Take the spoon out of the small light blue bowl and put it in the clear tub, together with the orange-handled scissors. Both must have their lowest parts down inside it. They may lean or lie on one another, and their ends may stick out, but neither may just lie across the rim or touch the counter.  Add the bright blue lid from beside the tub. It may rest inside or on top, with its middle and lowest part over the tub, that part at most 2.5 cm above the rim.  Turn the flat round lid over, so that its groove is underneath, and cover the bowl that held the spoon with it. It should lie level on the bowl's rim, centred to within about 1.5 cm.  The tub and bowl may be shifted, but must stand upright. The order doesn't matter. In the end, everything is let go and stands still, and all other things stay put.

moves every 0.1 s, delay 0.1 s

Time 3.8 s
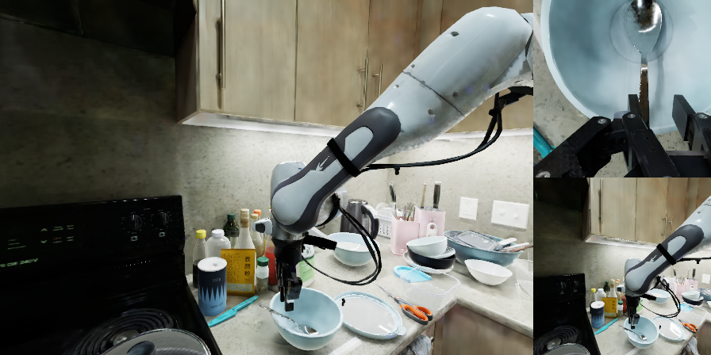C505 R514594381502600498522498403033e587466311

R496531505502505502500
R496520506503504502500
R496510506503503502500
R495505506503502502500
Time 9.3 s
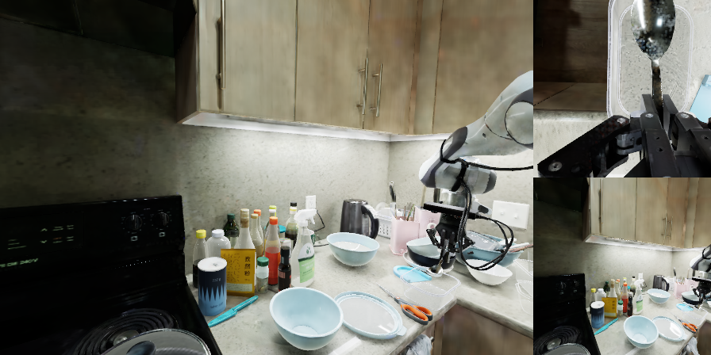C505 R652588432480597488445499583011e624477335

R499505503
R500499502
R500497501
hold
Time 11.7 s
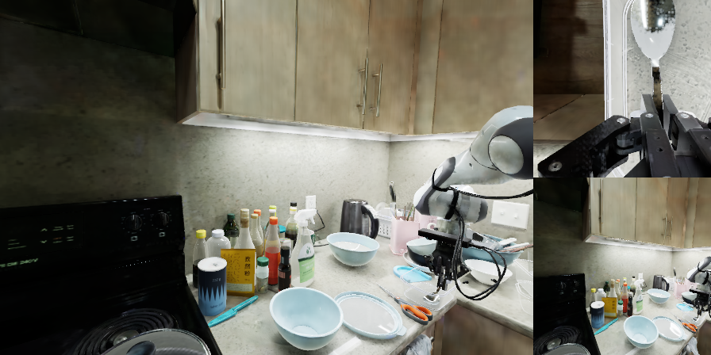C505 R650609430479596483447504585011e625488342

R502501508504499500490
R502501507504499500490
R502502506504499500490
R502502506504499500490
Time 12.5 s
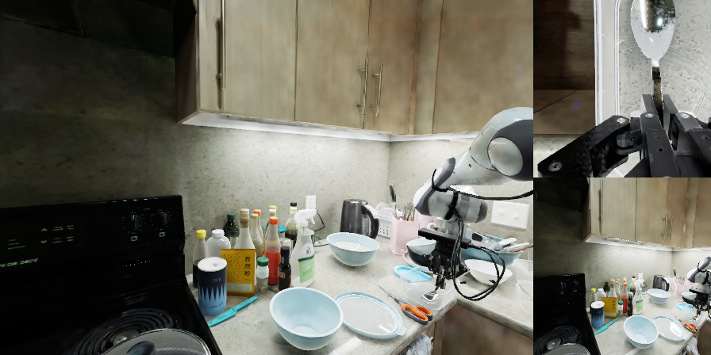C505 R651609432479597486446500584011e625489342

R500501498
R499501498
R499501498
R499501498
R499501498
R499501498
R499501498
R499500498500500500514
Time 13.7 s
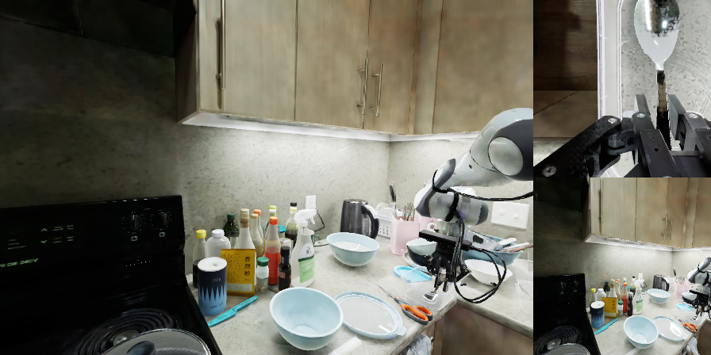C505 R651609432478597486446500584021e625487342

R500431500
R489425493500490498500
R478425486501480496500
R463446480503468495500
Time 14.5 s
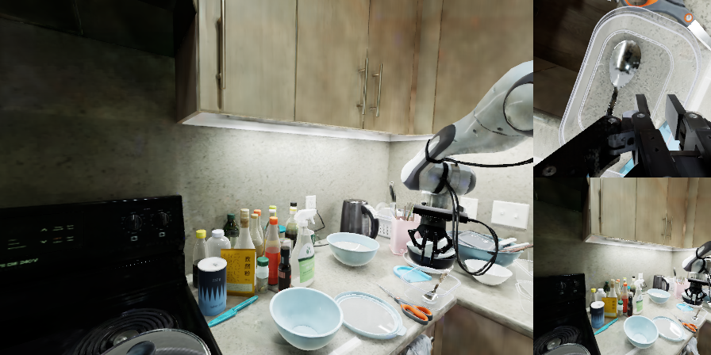C505 R632587430487599489413494548021e618471330

R453497478509452493500
R455497479509452494500
R455498480510452494500
R468513484508463495500
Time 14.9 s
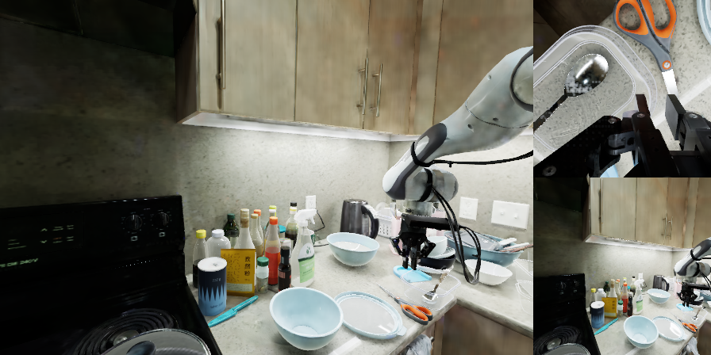C505 R615590425496600495400496501021e612466325

R480528488506473495500
R495535493503485496500
R505536498501492496500
R509524504501496497500
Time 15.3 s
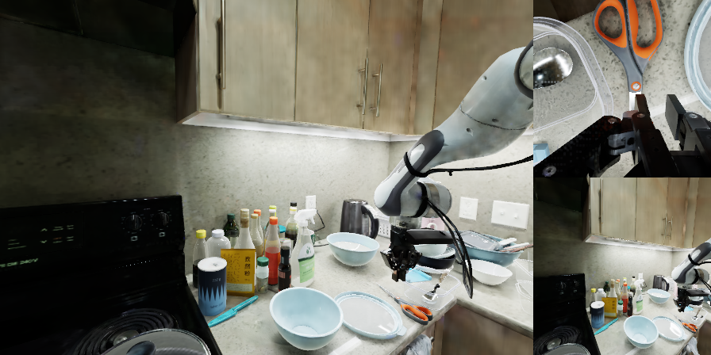C505 R608599420498600499402498480021e610466324

R509512508501498498500
R507502510
R505496510
R504495510
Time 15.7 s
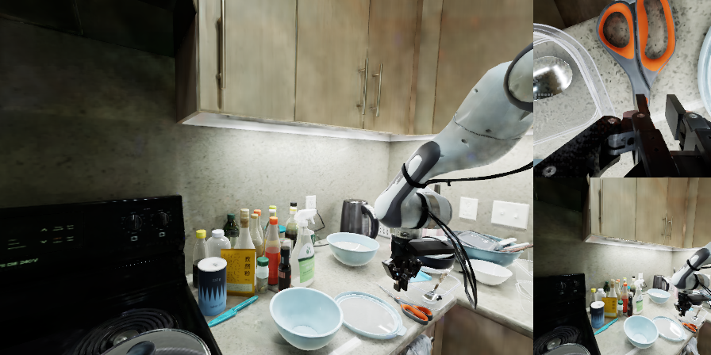C505 R609604420499600499402499478021e609468326

R504495509
R504495509
R503496507
R502498504
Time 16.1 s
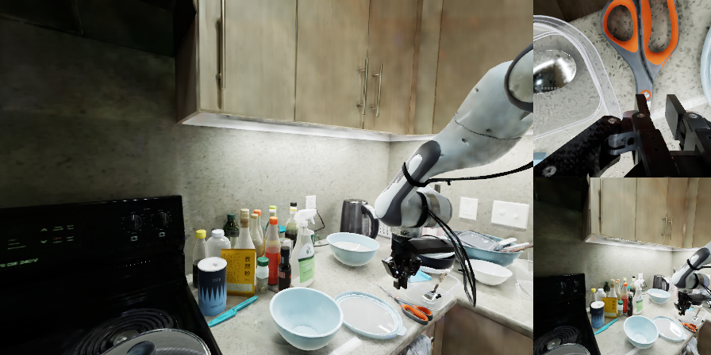C505 R610602422499600500402499478021e609468326

hold
R501502499
R501502498
R501502498
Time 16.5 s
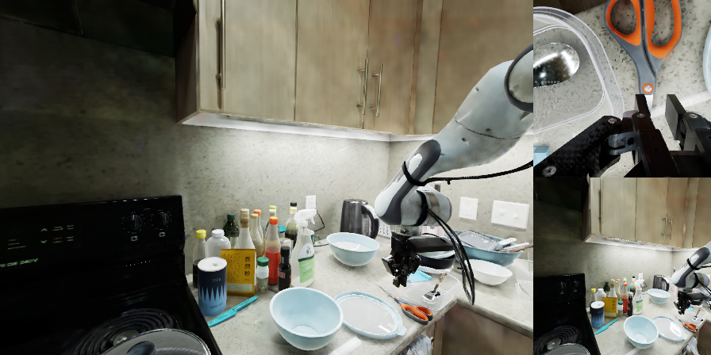C505 R610602423499600501402500478021e609468326

R500501498
hold
hold
hold
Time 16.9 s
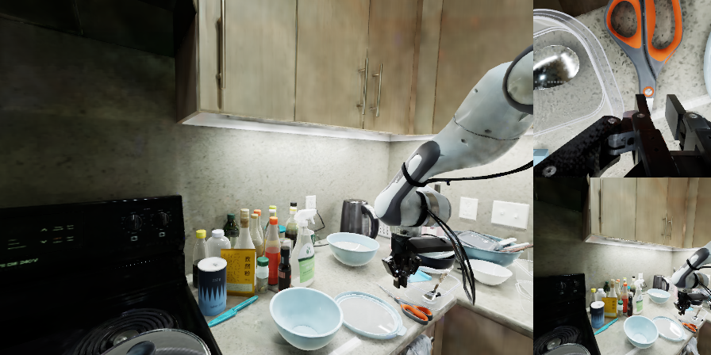C505 R610603422500600500403500477021e609468326

hold
R503502494500492499500
R506504488500484499500
R511507482500474500500
R515508476500468501500
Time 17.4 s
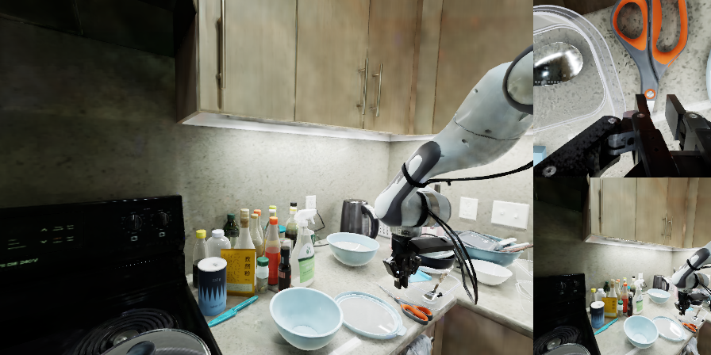C505 R611603422501600499405501469021e610468326

R519505483501475501500
R521500492502484501500
R520495499503492501500
R519494503504496501500
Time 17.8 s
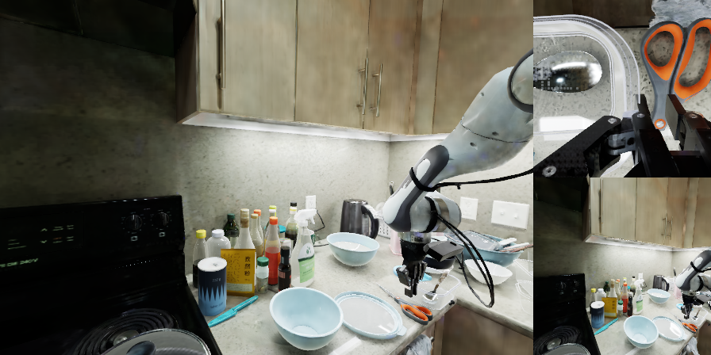C505 R618606418501600496414499448021e613468327

R517494505504497501500
R515494506503498501500
R509494505503498501500
R503495504503498501500
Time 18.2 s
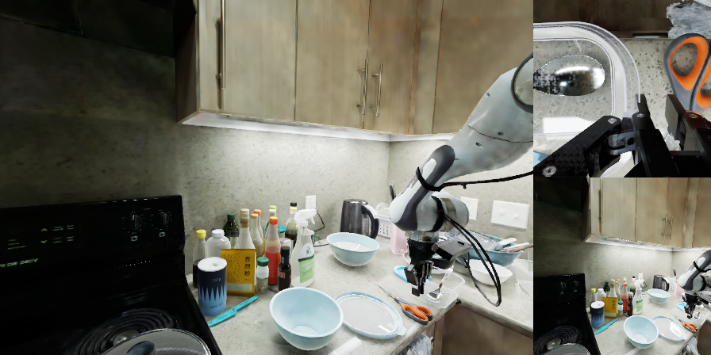C505 R623606419501600497415500448021e615468327

R499496502503498501500
R497497502502499501500
R498497501
R498497501
R499497501
R499497501
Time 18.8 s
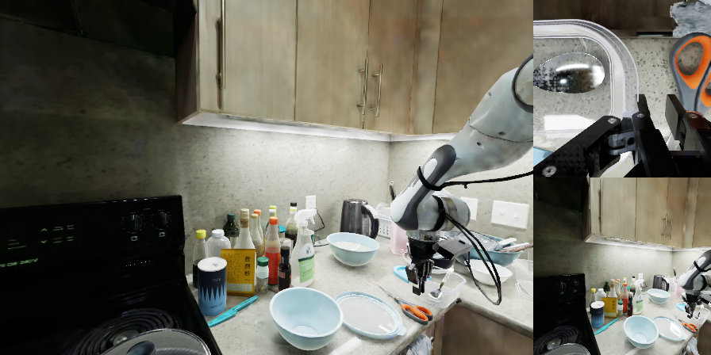C505 R623606420501600498415500447021e616468327

R499497500
R499498498
R499499497
R500500497
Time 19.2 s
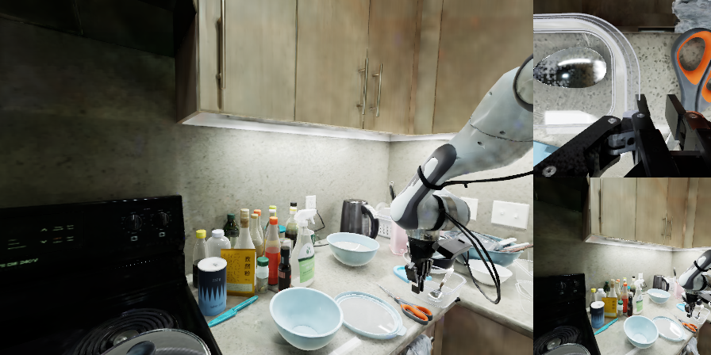C505 R623605421501600499416500446021e616468327

R500500497
R500500498
hold
hold
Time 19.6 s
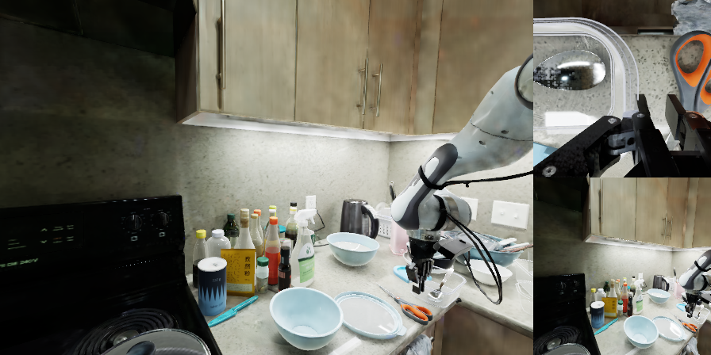C505 R623605420501600499416500447021e616468327

hold
hold
R489500502501508501513
R480499504501516500513
R466499506500527500510
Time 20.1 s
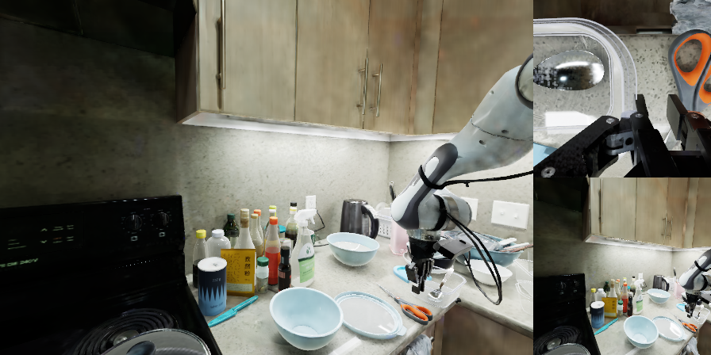C505 R622605420500600499413500451033e615467327

R456499508500534499500
R464512508500528499500
R476525508500520498500
R492532508499512498500
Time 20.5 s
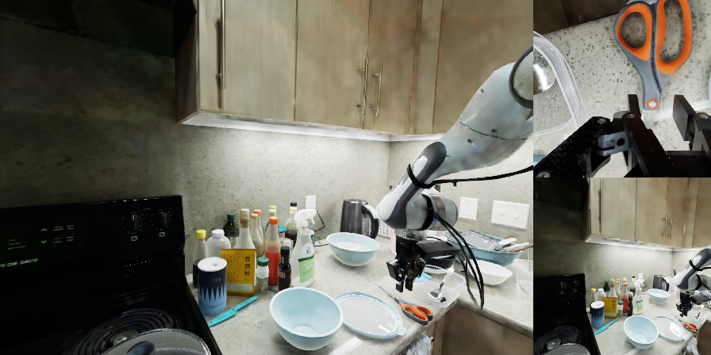C505 R609605420498600500403498475034e611468327

R503535509499508498500
R505530511500505498500
R504523512500504498500
R502515512500503498500
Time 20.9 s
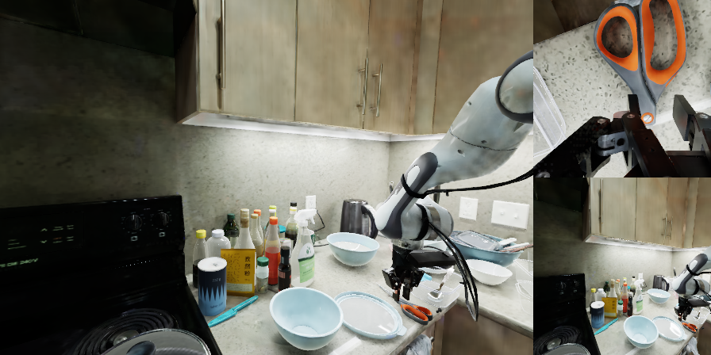C505 R610612419499600499402498479034e609471329

R501510511500503498500
R501507511500503498500
R501507510
R501507510
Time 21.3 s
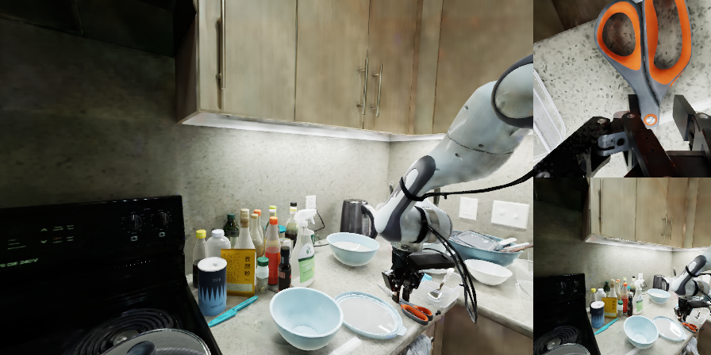C505 R610613420499600500402499479034e609473330

R501508509
R501507508
R501506505
R500503502
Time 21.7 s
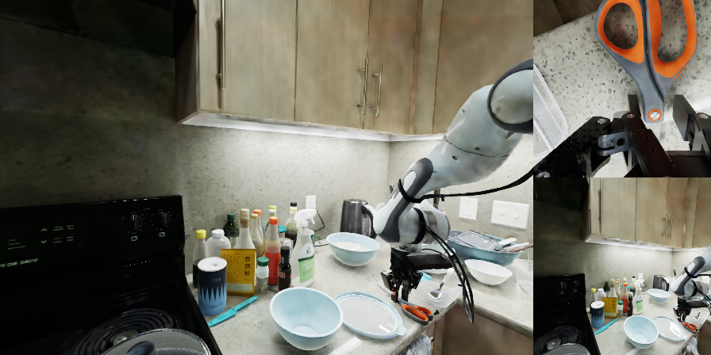C505 R610615422500600500402500482034e608474331

hold
R500498499
R500497498
R500498497
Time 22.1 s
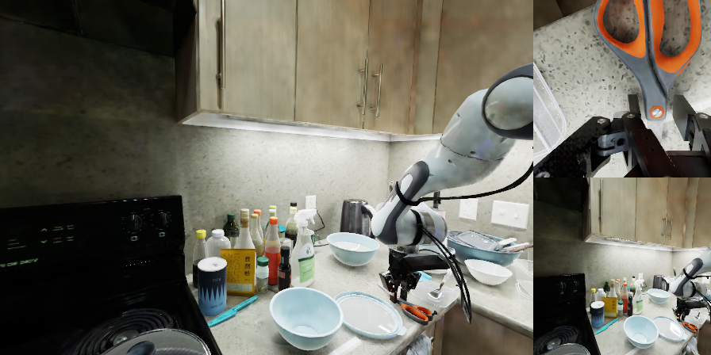C505 R610616423501600500402501482034e607475332

R500498496
R500498497
R500498497
R500498498
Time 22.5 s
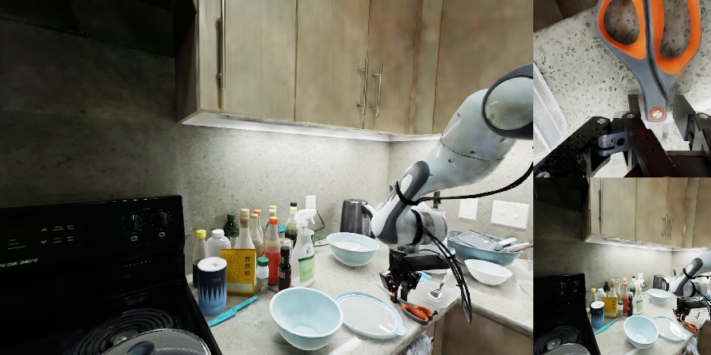C505 R610616422501600500402501482034e607475332

R500498498
R500498499
R500498499500499501466
R500499499500499501466
R500498499500499501469
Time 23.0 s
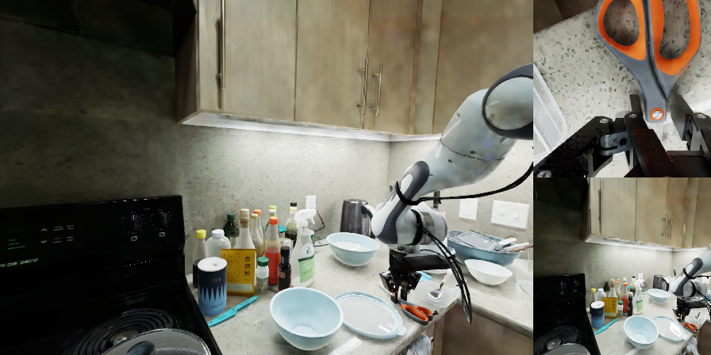C505 R610615422501600499402501482022e607475332

R500499498500499501478
R500498498500499501478
R500498499500499501478
R500484498
R499472498
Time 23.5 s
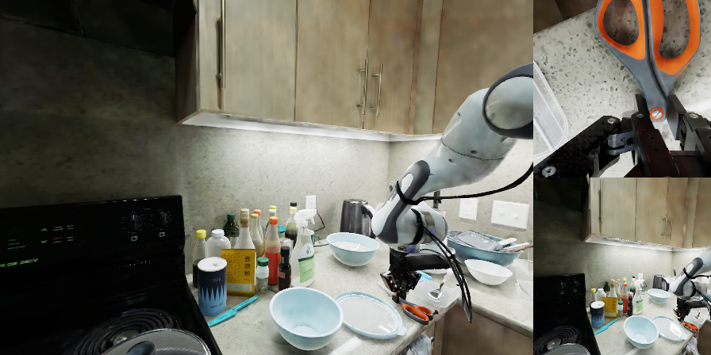C505 R610615422501600499402500482022e608474331

R499453498
R500439498
R506430497499504499490
R510427497498508499490
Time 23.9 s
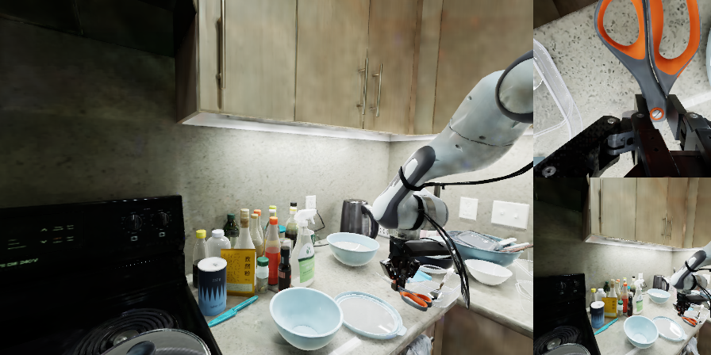C505 R610600424498600499402498482022e610469326

R522441500494521500490
R532457506491532501490
R540478513489540501490
R542494519488544502490
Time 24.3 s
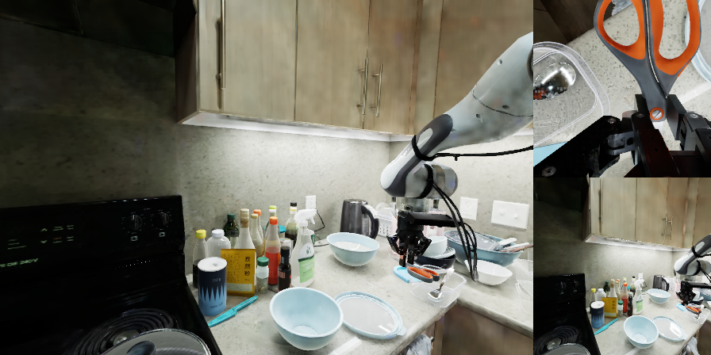C505 R617583423494600492400495508022e613463322

R542505523488545503490
R541511527487546503490
R541513529487546503490
R540513530487546503490
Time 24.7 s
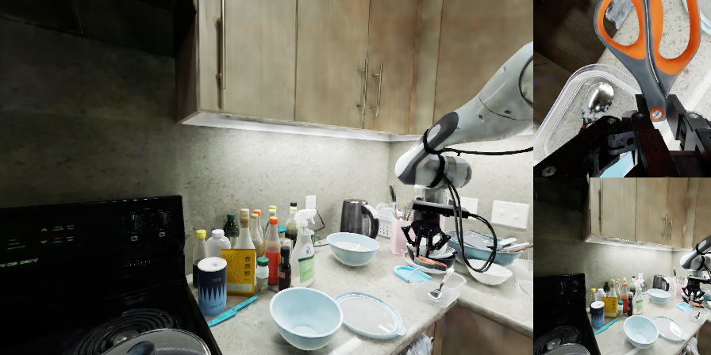C505 R630581426483597484415494552022e618468327

R536512529488541502490
R532511527489537502490
R520510522492524500490
R510510518495514499490
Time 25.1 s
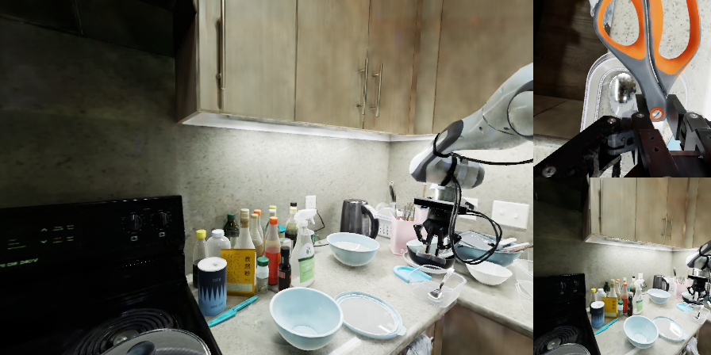C505 R640581430473595482440497580022e623475334

R502510514497507498490
R498509512498504498490
R499509510498503498490
R500509509499503498490
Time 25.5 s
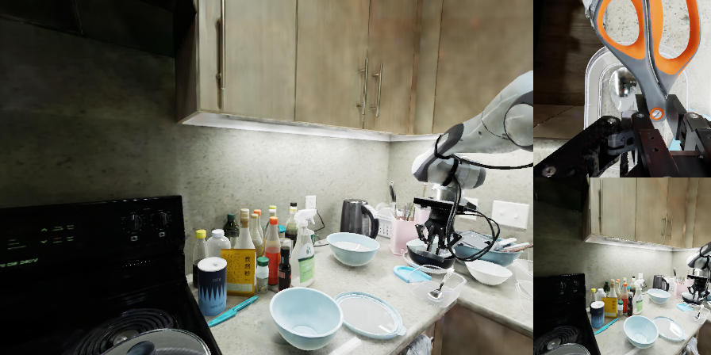C505 R641582432472594482443499582022e625478336

R500508507
R501506504
R501503503
hold
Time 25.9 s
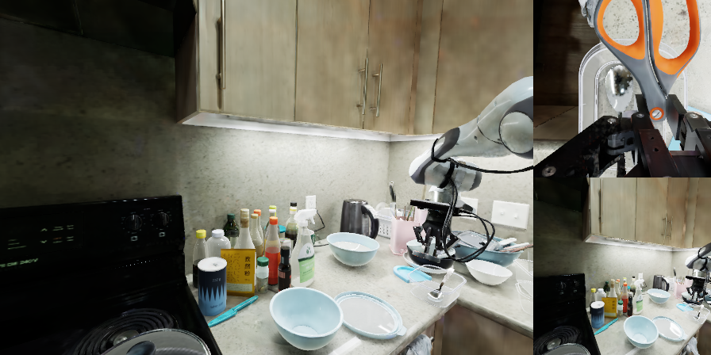C505 R641584434473594481445501583022e625480338

hold
R501498499
R500499498
R500499498
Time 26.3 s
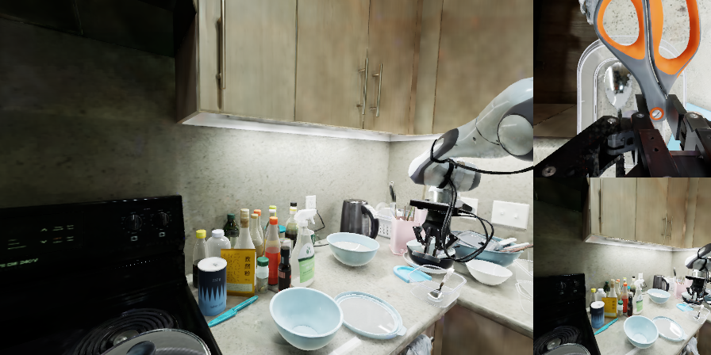C505 R641584434473595482445501583022e625481338

R499499498
R499499498
R499499498
R499499498
R499499498
R499509498
R500518498
R500532498
R500544500
R501549503
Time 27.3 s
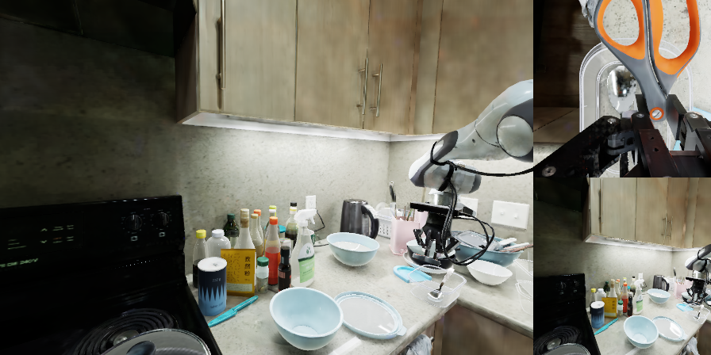C505 R641589433473594480446502584022e624482339

R500550504
R501541505
R501532506
R501522506503498501490
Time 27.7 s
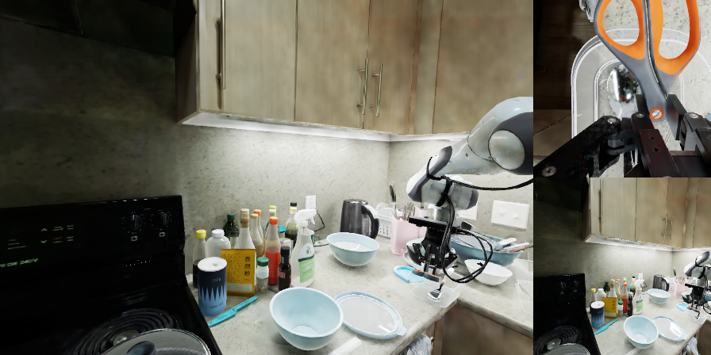C505 R640600432473594480446503584022e624487341

R501516507503498501490
R501510507503499501490
R502508508503499501490
R502506508503499501490
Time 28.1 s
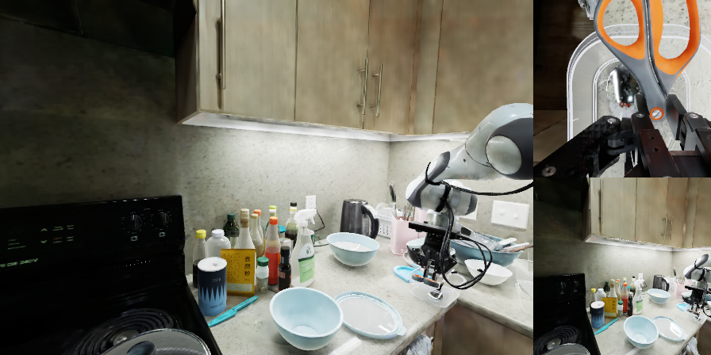C505 R640603432473594479446503584022e624488342

R502506508503499501490
R502506508503499501490
R502506508503499501490
R502506506
R502504505
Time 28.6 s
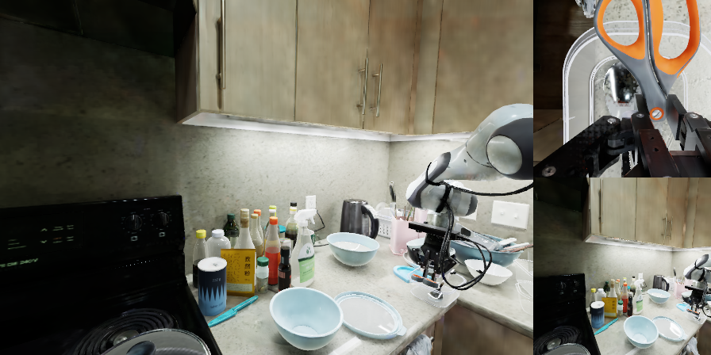C505 R641604433473594481445501584022e624489342

R501502503
R500501503
hold
hold
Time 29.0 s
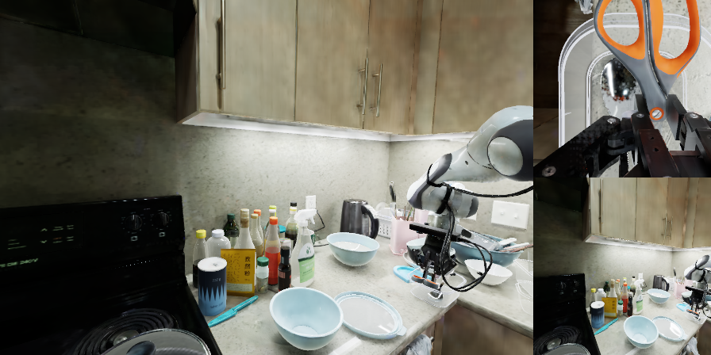C505 R641605434472594482445500583022e625489343

hold
hold
hold
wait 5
R500499499500500499514
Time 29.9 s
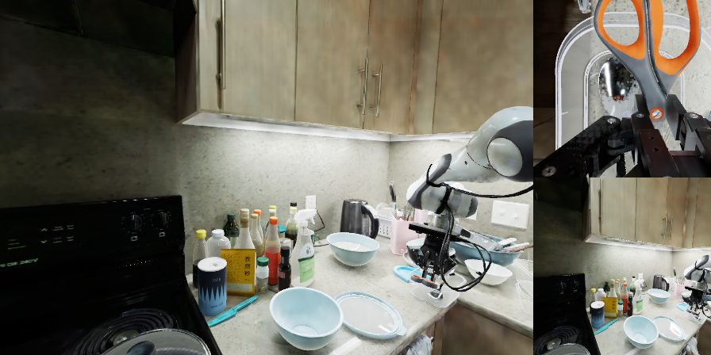C505 R641605434472594482445500583022e625490343

R500498499500500499514
R500486499500500499514
R500474499500500499508
R499455499500498499500
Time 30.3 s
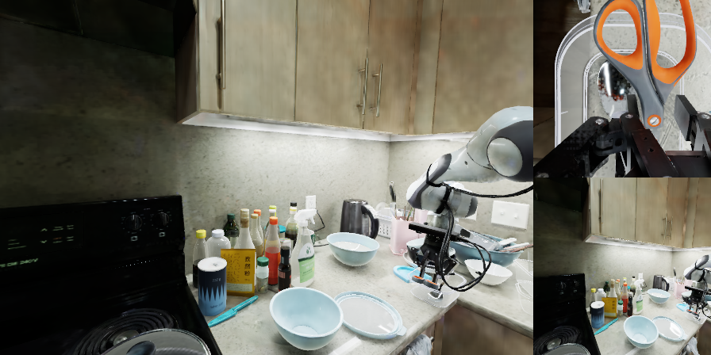C505 R641605434472594482445499583036e625489343

R499439498500497499500
R496440504502484497500
R495448511505472495500
R493468517508462493500
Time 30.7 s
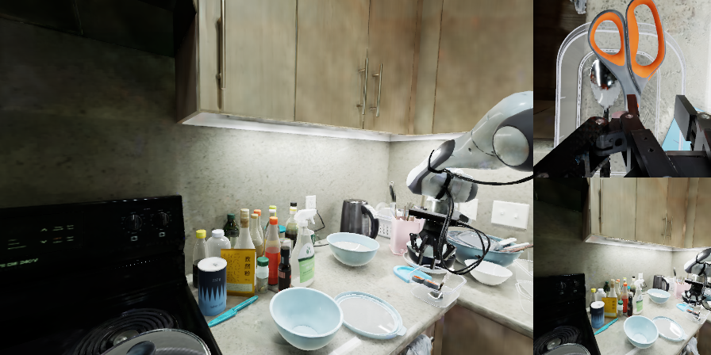C505 R640588439474595485436495577036e625485340

R491485521509458493500
R491497523510456492500
R493504528511455492500
R495507533512455492500
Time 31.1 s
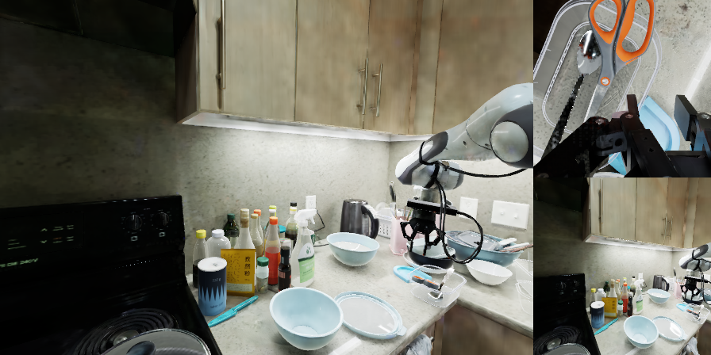C505 R636584445483598487413492548036e623485340

R496508535513455492500
R496512536513455491500
R496515536513454491500
R497529529510464492500
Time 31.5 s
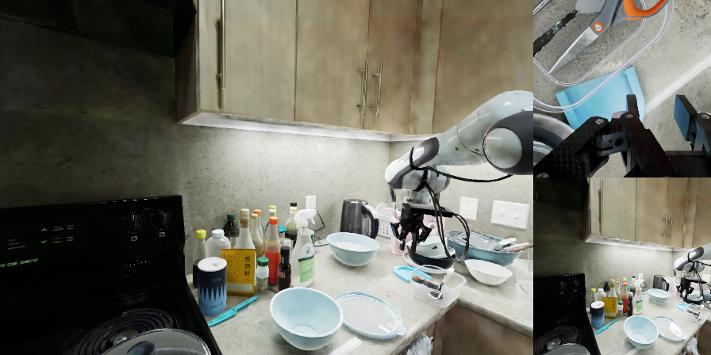C505 R633586455494600497400494500036e621489342

R498542522508473494500
R501546514505483495500
R503545509503490496500
R504529506501494497500
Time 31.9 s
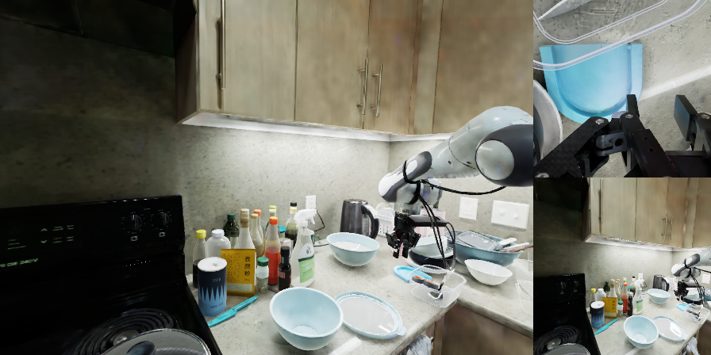C505 R632599459497600502402497479036e620494345

R504514505501496497500
R504502506501497498500
R503497506502497498500
R503497505501497498500
